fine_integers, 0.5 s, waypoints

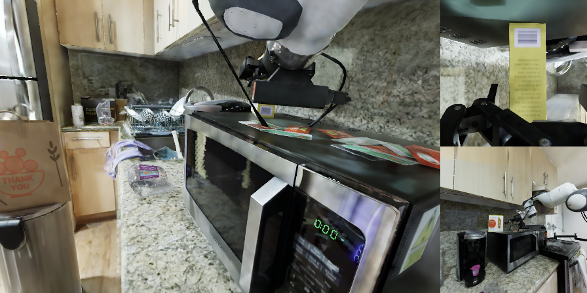R 784 -168 376, 66 65 -38, -69 72 1, 88. Camera 315 -465 366, 70 66 -28, 70 -71 7
78408,-16769,37597,-7383,18494,5112,8760

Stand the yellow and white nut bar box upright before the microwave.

82638,-14086,37500,-7089,18357,4877,7720
